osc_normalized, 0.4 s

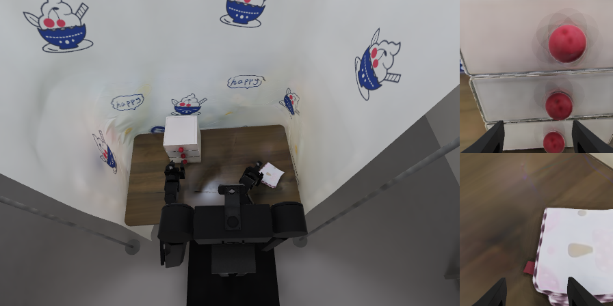R 367 -154 98, 64 -42 -64, -58 -82 -4, 45. L 415 294 146, 98 -3 -21, -4 -100 -2, 51. Camera -187 12 1384, 47 -1 -88, -3 -100 0

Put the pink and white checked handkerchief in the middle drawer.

[-0.035, -0.070, -0.030, 0.006, 0.029, -0.102, 0.08, -0.008, -0.051, -0.014, 0.010, -0.021, 0.053, -0.05]
